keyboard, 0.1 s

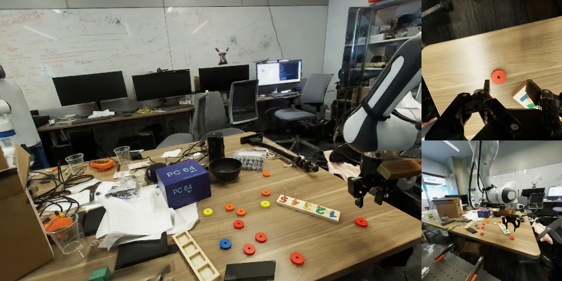R 453 437 538, 1 100 -1, -100 1 -9, 55. Camera 538, -3 33 94, 100 9 0

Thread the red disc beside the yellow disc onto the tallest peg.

> f6
